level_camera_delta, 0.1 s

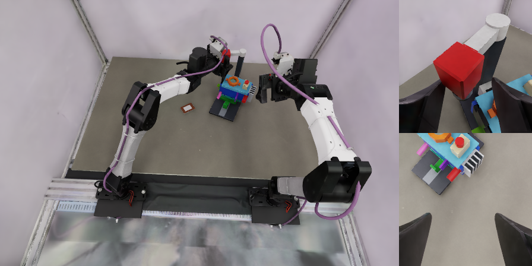R 279 628 532, -24 64 73, 96 3 29, 86. L 129 664 742, 74 8 67, 67 -1 -74, 64. Camera 869, 1 87 49, 100 -2 0

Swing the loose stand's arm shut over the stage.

R500500500500500500501 L502470487505498496499
